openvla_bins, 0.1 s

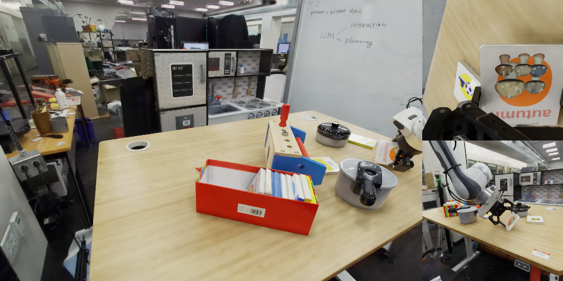R 648 48 724, 30 34 89, -32 92 -24, 89. Camera 392, 2 -89 -45

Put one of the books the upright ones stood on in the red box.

128 128 126 134 130 126 254
